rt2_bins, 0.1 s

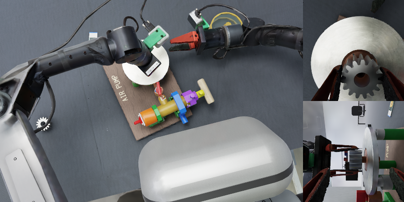R 458 -75 123, 9 100 0, 0 0 -100, 67. L 441 19 129, 12 -22 -97, -88 -47 0, 42. Camera 166 75 1037, 17 -5 -98, -26 -96 0

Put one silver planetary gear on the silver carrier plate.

0 128 128 128 128 128 128 66 128 128 127 128 128 128 255
